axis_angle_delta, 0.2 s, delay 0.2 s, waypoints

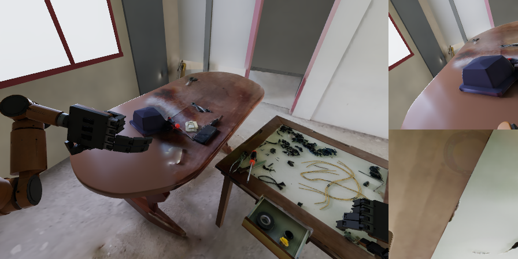R 387 -643 12, 16 -4 -99, -89 -44 -12, 39, tips -94 -77 146, -108 -128 147, -70 -129 147, -37 -90 41, -19 -109 34. L 630 314 305, 85 0 -53, 16 -95 27, 151, tips -94 46 167, -183 208 115, -160 232 110, -37 91 42, -19 109 35. Base. Camera 91 -2 739, 80 0 -60, 2 -100 1

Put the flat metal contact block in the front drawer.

right position: 0.0 0.0 0.4; rotation: -0.65 0.75 0.15 0.1; gripper: 3.9; thumb: 0.0 0.1 0.1; index: 0.0 0.0 0.0; middle: -0.2 -0.2 0.1; ring: 0.0 0.0 0.0; little: 0.0 0.0 0.0
left rotation: 0.20 -0.20 0.96 1.0; thumb: 0.0 0.0 0.0; index: 0.0 0.0 0.1; middle: 0.1 -0.1 0.1; ring: 0.0 0.0 0.0; little: 0.0 0.0 0.0
base: 0.0 0.0 0.1
